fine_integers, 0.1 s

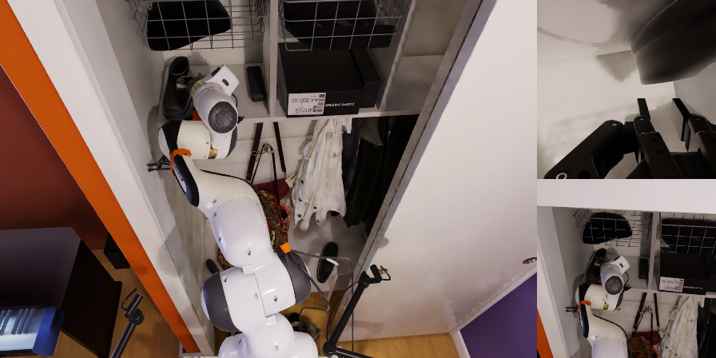R 693 198 1081, 90 32 -30, -27 94 20, 27. Camera -241 8 1720, 64 -2 -77, -3 -100 0
69266,19808,108129,-1266,18874,3802,2708

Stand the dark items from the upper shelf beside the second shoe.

74229,21531,107719,-1293,18879,3731,2670
